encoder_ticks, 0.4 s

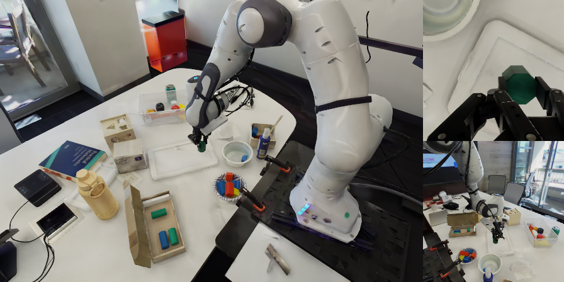R joints -6 39 0 -124 -2 160 3, 522 -51 116, -6 1 -100, 13 99 0, 39. Camera 34 516 904, 42 -55 -72, -80 -61 0
1974,2486,2051,631,2020,3867,2079,39

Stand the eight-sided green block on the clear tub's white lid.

1992,2605,2048,722,2020,3908,2095,0
